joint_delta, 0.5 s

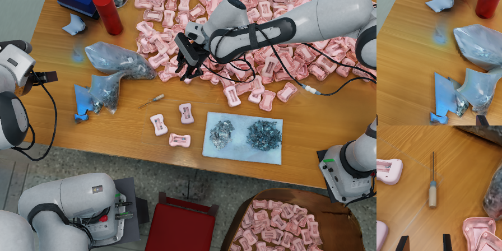R joints 8 40 43 -105 14 149 -82, 424 102 119, -21 56 -80, 93 36 0, 35. L joints 3 -65 7 -160 4 123 6, 345 531 388, 48 1 -88, 0 -100 -2, 90. Camera -94 159 1179, 28 -5 -96, -16 -99 0

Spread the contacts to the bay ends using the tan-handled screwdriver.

R505486494498500496518501
